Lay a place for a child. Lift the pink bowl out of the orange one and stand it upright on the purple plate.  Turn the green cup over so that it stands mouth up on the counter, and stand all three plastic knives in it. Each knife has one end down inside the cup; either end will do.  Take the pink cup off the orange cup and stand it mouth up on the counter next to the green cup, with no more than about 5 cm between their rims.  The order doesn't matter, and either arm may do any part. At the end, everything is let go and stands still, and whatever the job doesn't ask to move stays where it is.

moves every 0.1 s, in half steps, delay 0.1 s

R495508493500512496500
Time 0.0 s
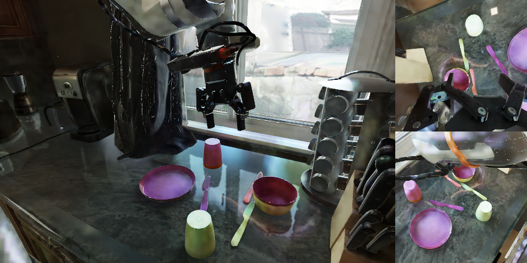C524 R514555364509597480430521568088e428449297

R491516489501522492500
R477540471500554482500
R467560458501580472500
R458576445503602460500
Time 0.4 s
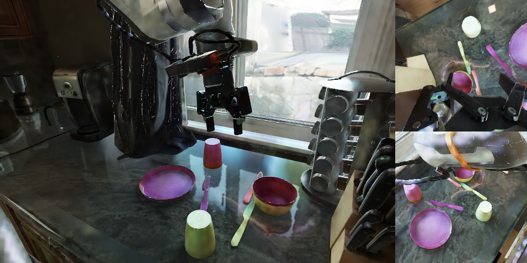C524 R512558362509597478442523578088e427449297

R463560451504582466500
R460560447506586463500
R471540456508568469500
R468548450508580463500
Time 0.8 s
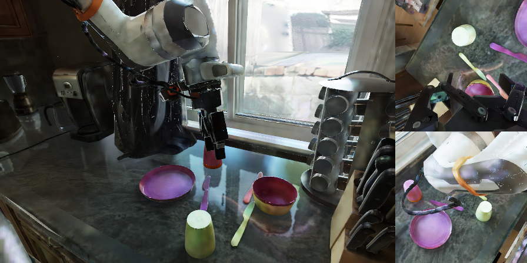C524 R507569356513595473485529595088e426449297

R475536459508562469500
R466552448509580459500
R461564441514596451500
R452578432517614444500
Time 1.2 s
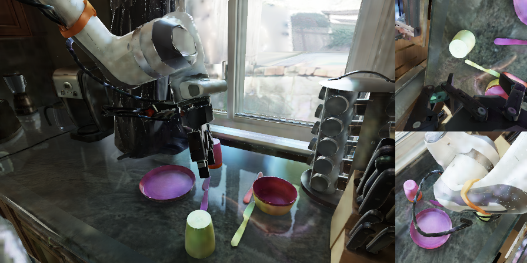C524 R503577350517594470524526594088e423449297

R451578434517608446500
R455570438518600448500
R471558452515572461500
R486548466511544475500
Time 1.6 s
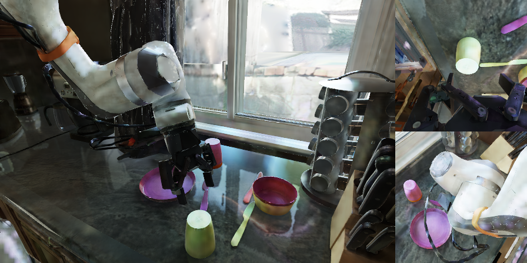C524 R496587342523591465570509570088e422449298

R498530482506524487500
R505518493505512493500
R506510499503506494500
R506504501
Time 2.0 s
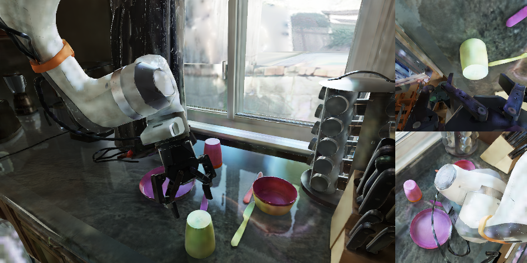C524 R494592339525590464580502560088e423449300

R504502500
R504502500
R504502500
hold
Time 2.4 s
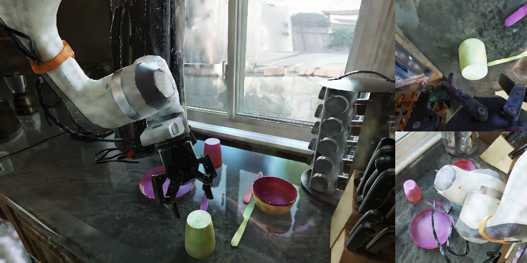C524 R495592339526590464580501559088e423449300

hold
hold
hold
hold
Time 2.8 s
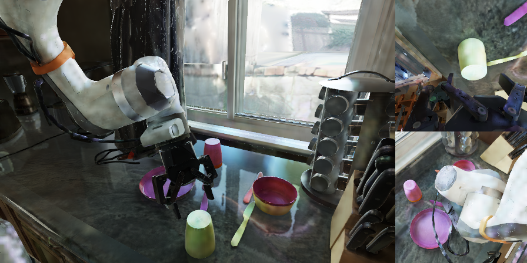C524 R495592339526590464581500559088e423449300

hold
R500508498
R502514496
R505536493
R507554491
R507570489
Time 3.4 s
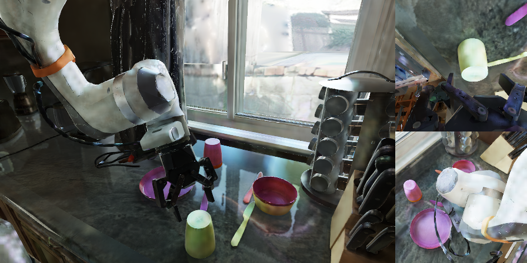C524 R496595338527589465580499560088e425449301

R507578489
R507566493
R510552497
R514530504
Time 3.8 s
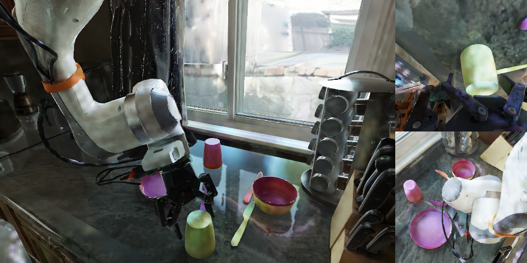C524 R495604336527590465580500560088e434451306

R517514506
R515504506500502500460
R515500506500500500460
R514498504500500500460
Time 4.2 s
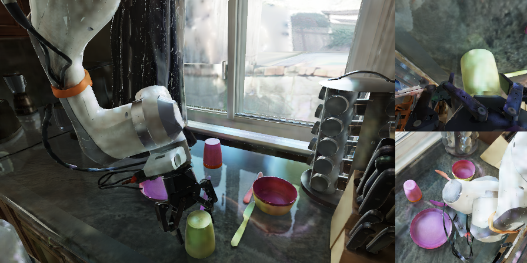C524 R495607336526590465580500560080e438452308

R514498502500500500460
R508484499500500500460
R500470496500500500460
R481454504499496510460
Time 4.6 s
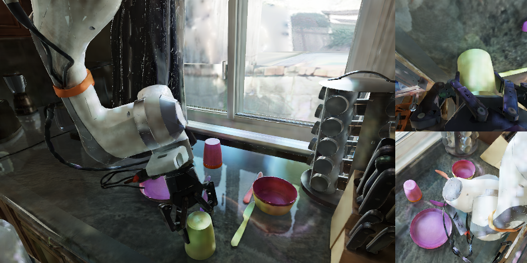C524 R497607336526590465581500559066e438452308

R465440510496492518490
R430440532493480539490
R399448550493472560490
R366458575497462580490
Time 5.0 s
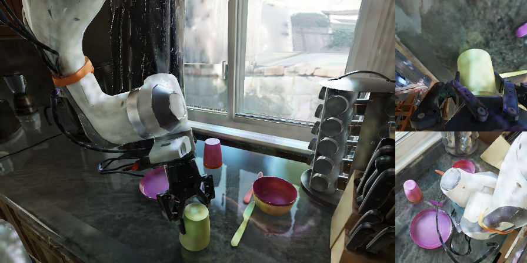C524 R492602339516592465579510561066e433450306

R350466593503456597490
R341476602512452606490
R338486610519452611490
R336496611531454614490
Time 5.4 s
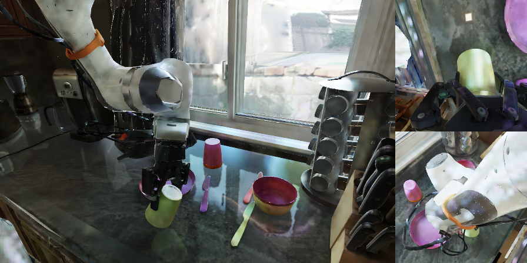C524 R472597352481593467554538575066e432451308

R333504615537458615490
R331510617547462614490
R329512619553466613490
R331516619560472608490
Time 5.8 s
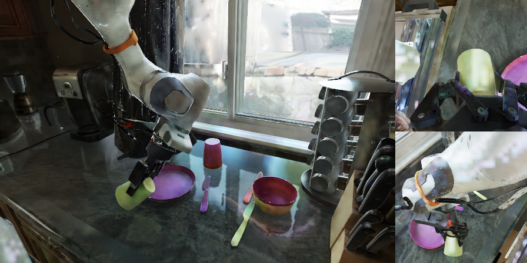C524 R449598367440576476515541590066e443456319

R333516617564480604490
R361514602558488587490
R387510587552494573490
R426518564536498551490
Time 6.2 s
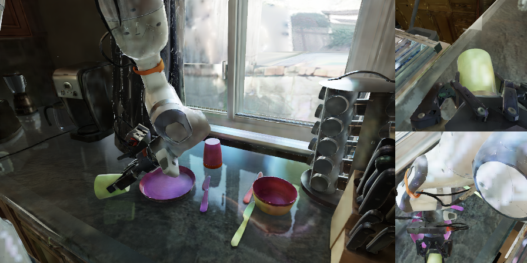C524 R427603381414549485492515598066e458468332

R454524547524500535490
R472514533515500524490
R481506526510502515490
R485504522509502509490
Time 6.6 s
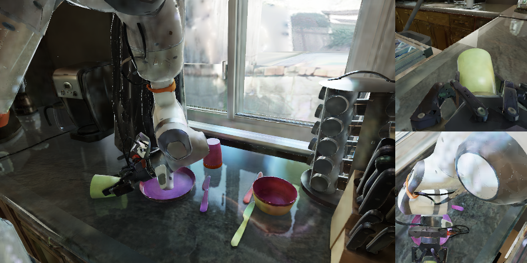C524 R421608385407535488489504599066e466477338

R485504522507502505490
R485504520505502505523
R485504520506502503523
R485506520507502495523
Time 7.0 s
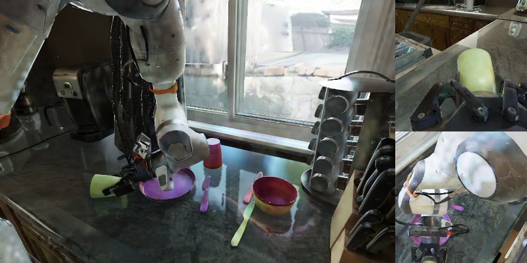C524 R421608385407534489489503599069e467478338

R484502518507502489515
R484496514508500467506
R485490506509500445500
R484484496509498421500
